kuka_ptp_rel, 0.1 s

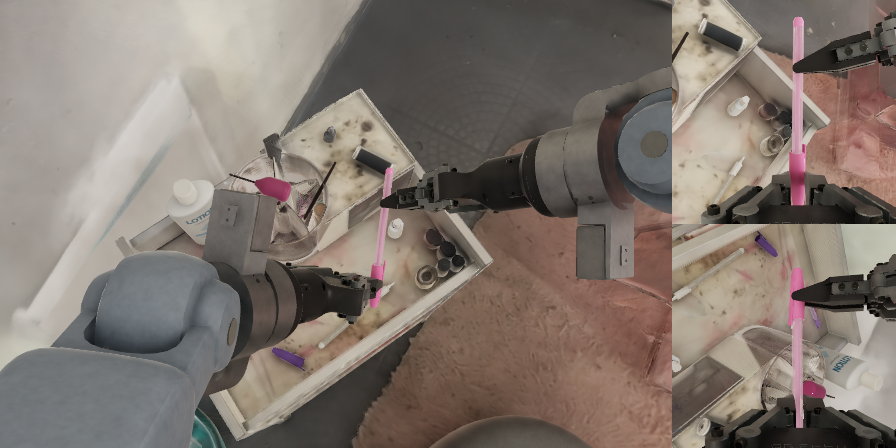R joints -121 -54 49 113 3 -11 10, 492 -109 241, 50 47 -73, 32 68 66, 7. L joints -47 -73 116 -86 -122 23 26, 440 -44 210, -14 -56 -81, -74 -49 47, 12. Camera 366 63 876, 22 -17 -96, -61 -79 0

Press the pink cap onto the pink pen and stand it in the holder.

R: PTP_REL {A1 -0.12, A2 -0.03, A3 0.01, A4 0.03, A5 0.01, A6 -0.07, A7 0.07}
R: GRIP(0.0)
L: PTP_REL {A1 0.00, A2 -0.18, A3 0.03, A4 0.21, A5 -0.14, A6 0.19, A7 0.17}
L: GRIP(28.1)
